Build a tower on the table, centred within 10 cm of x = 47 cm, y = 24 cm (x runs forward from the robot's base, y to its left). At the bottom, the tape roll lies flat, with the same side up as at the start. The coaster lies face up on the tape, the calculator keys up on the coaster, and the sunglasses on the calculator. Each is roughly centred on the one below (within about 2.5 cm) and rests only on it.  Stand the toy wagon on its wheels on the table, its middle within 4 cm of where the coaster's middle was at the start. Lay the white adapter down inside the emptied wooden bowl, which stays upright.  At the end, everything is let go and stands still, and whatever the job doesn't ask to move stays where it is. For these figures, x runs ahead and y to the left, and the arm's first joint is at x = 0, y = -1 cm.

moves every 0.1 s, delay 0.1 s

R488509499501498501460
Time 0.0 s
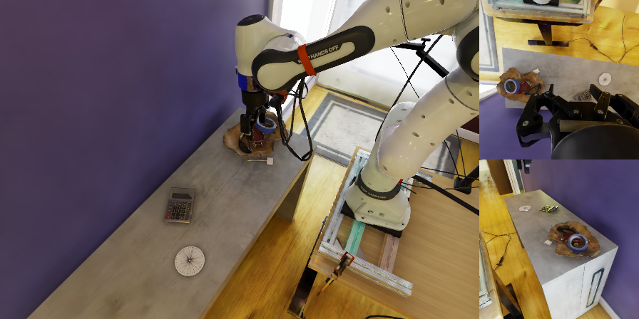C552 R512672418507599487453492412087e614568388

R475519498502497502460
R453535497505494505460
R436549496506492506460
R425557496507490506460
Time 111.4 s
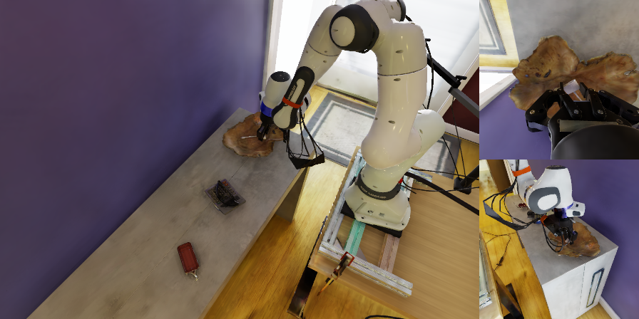C552 R524747484488599507449500414045e580591440

R496507503
R497504502
hold
hold
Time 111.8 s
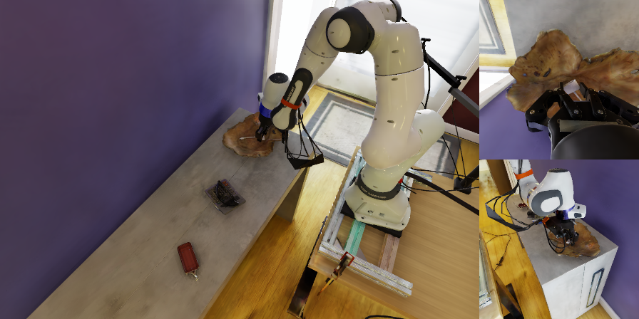C552 R523750485488599507449500414045e578593442

R501498500
R502498499
R502498499
R502498499
R501498499
R501498499
R501498499
R501498499
R501498499500499500518
R501498499500499500518
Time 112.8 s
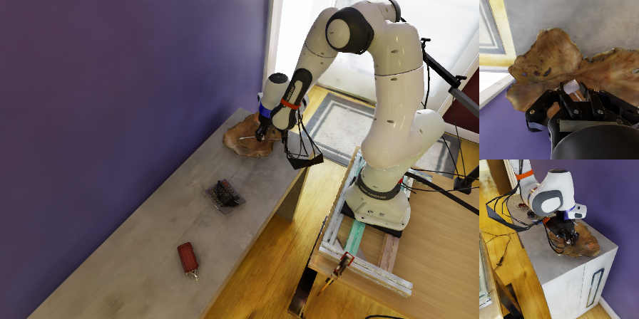C552 R523750486488599507449500414045e578593442

R501498499500500500518
R502498499500500500512
R502498498
R502499498
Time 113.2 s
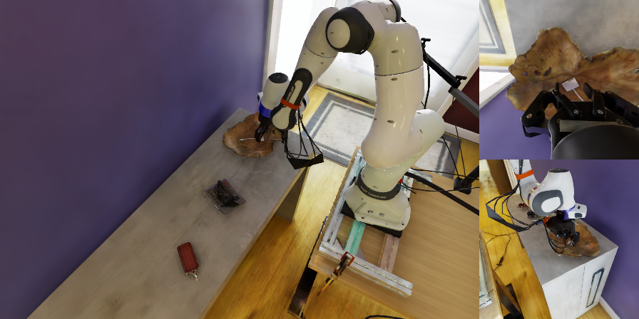C552 R523750486488599508449500414063e578593442

R502499498
R501499499
R501500499
hold
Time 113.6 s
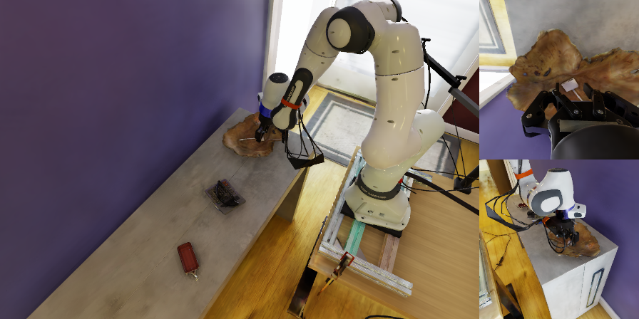C552 R523749485488599508449500414063e579593441

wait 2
R501486500
R503473499
R505450494
R508432489
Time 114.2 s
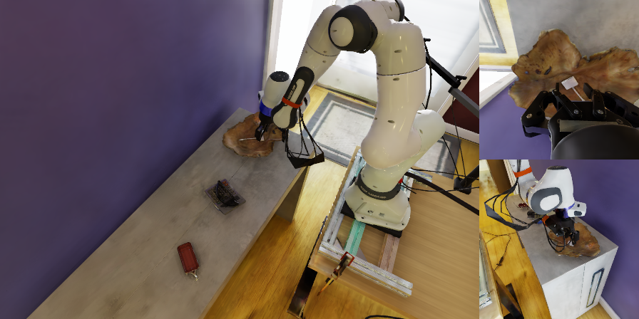C552 R523746486487599508449500414063e581590439

R510422483
R510419478
R511432477499498497500
R510445478499498497500
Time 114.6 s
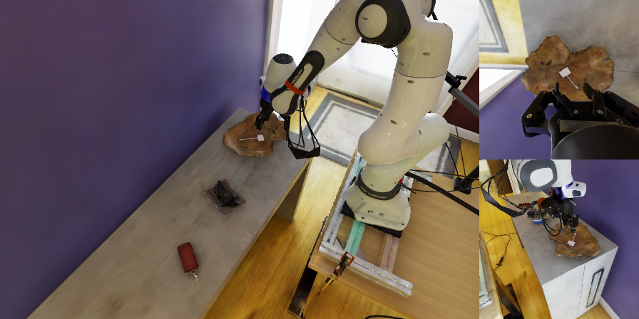C552 R522728484486599508448500415063e590580429

R509467484
R506483490
R504494494
R501499496
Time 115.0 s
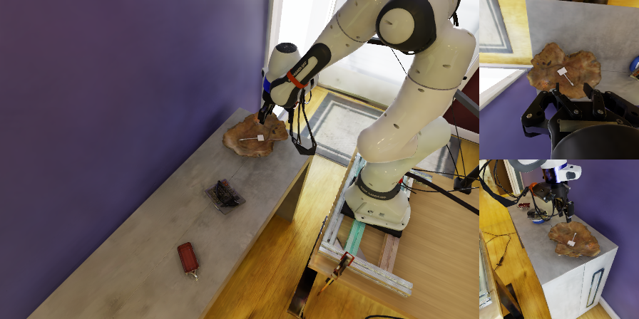C552 R525714479488599510449502414063e594573414

R499500497
R497499497
R496498498
R496498500
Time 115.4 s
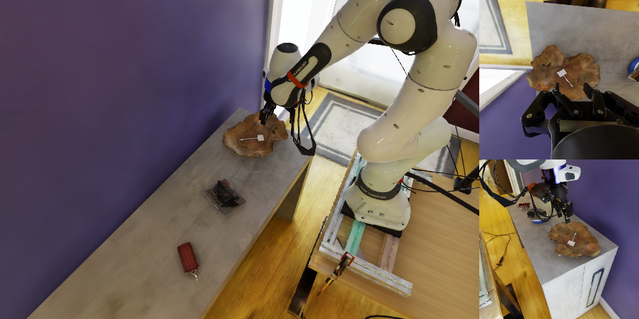C552 R526715478488599508449501414063e594573414

R496497502
R497497503
R498498502
hold
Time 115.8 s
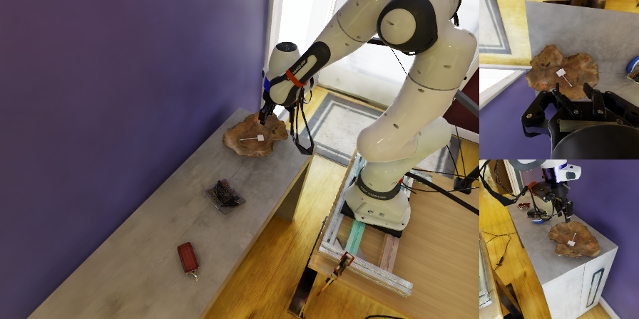C552 R525714478488599507450500414063e594573414

hold
hold
hold
hold
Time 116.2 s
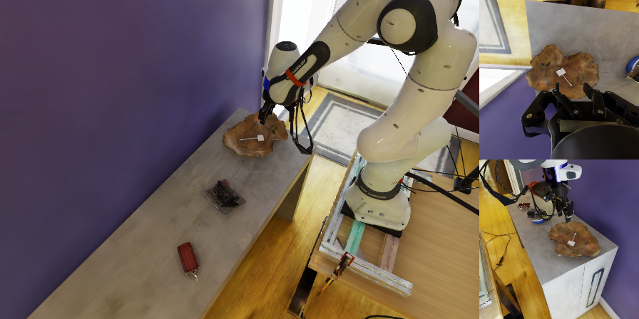C552 R525714479488599507450500414063e594573414

hold
hold
hold
hold
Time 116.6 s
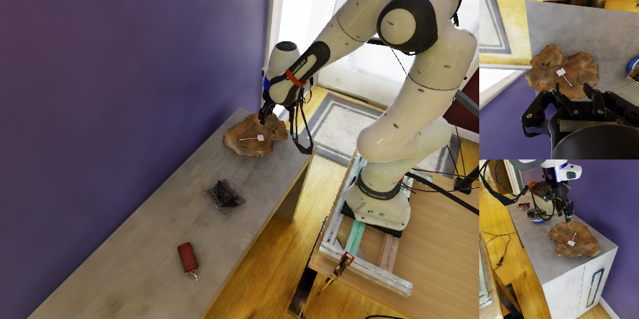C552 R525714479488599507450500414063e594573414

hold
hold
hold
hold
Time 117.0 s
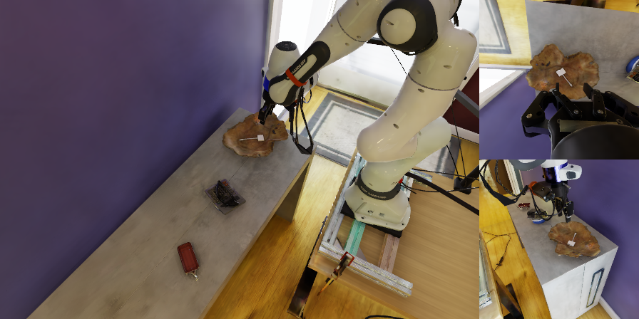C552 R525714479488599507450500414063e594573414

done
